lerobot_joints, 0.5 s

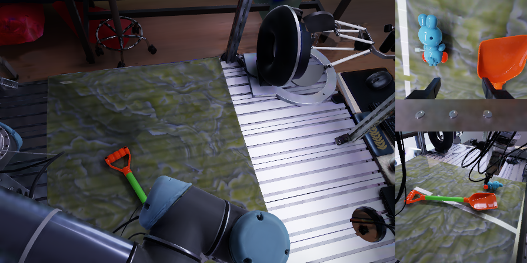R joints -33 -68 79 -93 -83 42, 585 -196 94, -5 17 -98, -97 -25 0, 62. Camera 489 -274 819, 16 43 -89, 97 -21 7
{"j1.pos": -32.8, "j2.pos": -67.8, "j3.pos": 79.0, "j4.pos": -93.4, "j5.pos": -83.1, "j6.pos": 42.3, "grip.pos": 58}

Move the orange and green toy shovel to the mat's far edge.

{"j1.pos": -31.2, "j2.pos": -85.9, "j3.pos": 103.0, "j4.pos": -98.8, "j5.pos": -84.1, "j6.pos": 36.2, "grip.pos": 59}
